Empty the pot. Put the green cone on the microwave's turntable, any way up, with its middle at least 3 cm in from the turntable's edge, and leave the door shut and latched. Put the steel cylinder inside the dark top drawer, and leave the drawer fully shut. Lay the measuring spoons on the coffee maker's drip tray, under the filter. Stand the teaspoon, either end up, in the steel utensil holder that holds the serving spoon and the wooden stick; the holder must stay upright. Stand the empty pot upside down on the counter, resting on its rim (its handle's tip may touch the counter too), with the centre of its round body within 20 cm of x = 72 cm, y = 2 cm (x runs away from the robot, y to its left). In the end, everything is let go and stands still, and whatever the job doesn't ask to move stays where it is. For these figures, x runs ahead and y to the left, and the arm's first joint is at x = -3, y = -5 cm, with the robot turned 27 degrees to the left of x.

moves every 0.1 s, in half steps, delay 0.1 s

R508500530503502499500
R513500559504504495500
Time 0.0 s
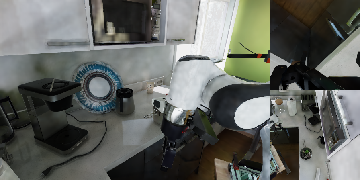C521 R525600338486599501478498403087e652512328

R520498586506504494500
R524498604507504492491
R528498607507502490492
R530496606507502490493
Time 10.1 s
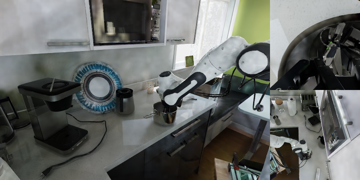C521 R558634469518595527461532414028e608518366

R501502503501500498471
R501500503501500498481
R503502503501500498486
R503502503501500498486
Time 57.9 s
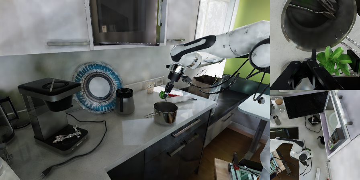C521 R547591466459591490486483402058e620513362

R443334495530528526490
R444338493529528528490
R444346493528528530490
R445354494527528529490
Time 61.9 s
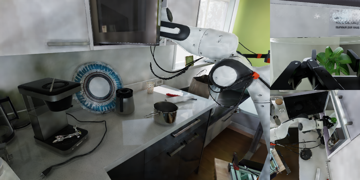C521 R473492493421518559440501420058e591533378

R493510521
R498506520
R503502518
R505498516
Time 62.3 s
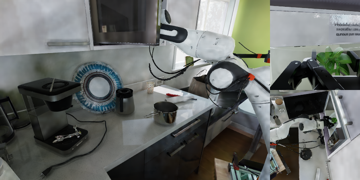C521 R472493494421518559440501420058e590534380

R508498515
R508498515
R508500515
R507500513
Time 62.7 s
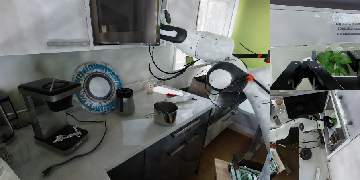C521 R472493495422517560440501420058e589535380

R505500510
R504500508
R503500505
hold
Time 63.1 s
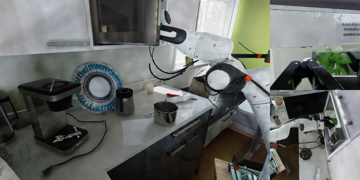C521 R472493496422517560439500421058e589536381

hold
hold
hold
hold
R501500498500500500515
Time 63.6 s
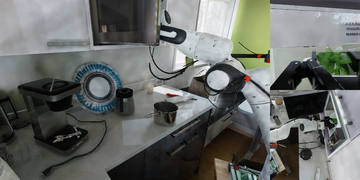C521 R473493496422517560439500421058e589536381

R501500498500500500515
R501500498500500500515
R501500498500500500510
hold
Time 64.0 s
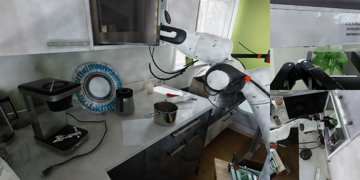C521 R473493496422517560439501421073e589536381

hold
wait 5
R517496484
R537492469
R560490456
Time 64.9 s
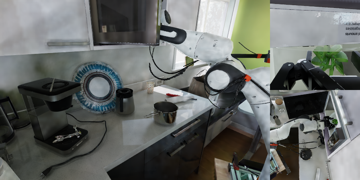C521 R473492496422516561439500421073e591534379

R577492440
R592498432
R600508428
R605516430500498494500
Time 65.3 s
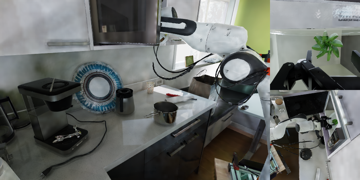C521 R482488489422515560439499421073e599524372

R584522446500500494500
R584524446500500494500
R586522447
R595520444
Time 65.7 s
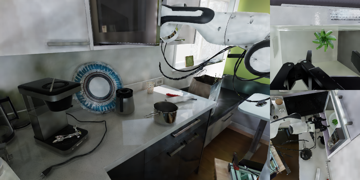C521 R493488482421517559440499420073e610516361

R579516455
R579516449
R577518440
R581520435
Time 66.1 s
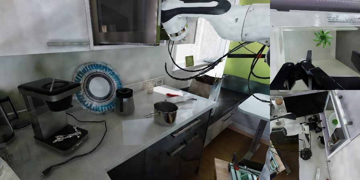C521 R502488475421518559440499420073e617511351

R582520425503504499486
R582520419503504499486
R579524414503504499488
R572526409503504499487
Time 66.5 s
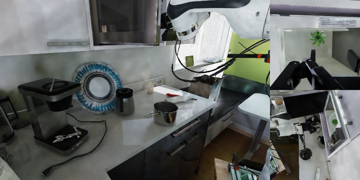C521 R510489464421518559440499420059e625509340

R567526406502504501489
R563528404502504501491
R549524429
R549522431499504502489
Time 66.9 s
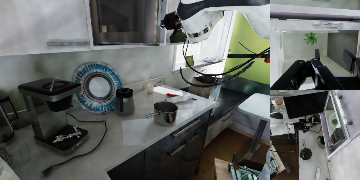C521 R516491450422518559440502420047e633509328

R549522429499506504489
R551522422499506504492
R546518439499506504500
R550516434499506504488
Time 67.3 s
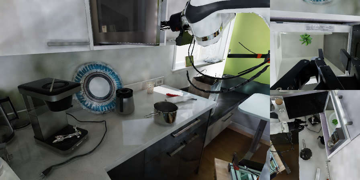C521 R520493439422518560440502420036e639511319

R554516433499506504488
R557518425499508504491
R549514442499506504500
R551516438497506501489
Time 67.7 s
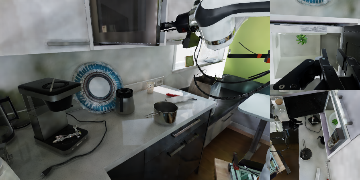C521 R524495428422518560439502421024e644515309

R552516434497506501489
R552520426497506501491
R546516441
R547518435498506499489
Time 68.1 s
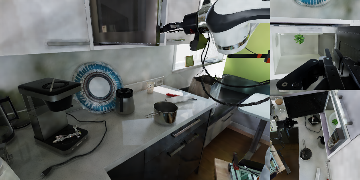C521 R529496417423517561438501421013e648520299

R547518431498506499489
R549518423498506499492
R541514442
R535510435497506501500
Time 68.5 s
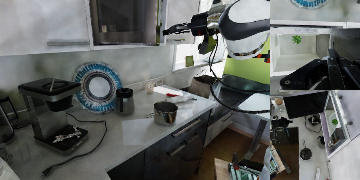C521 R533498406423518562438502422002e651528289

R528508429497506501500
R523508419497508501490
R513504412497508501498
R503502411497510501498
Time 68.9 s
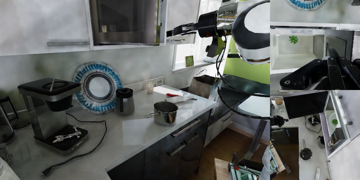C521 R533499394424518562437502422000e652536280

R496500417499510502500
R481500427499512504500
R466498435499512504500
R463496449497512503500
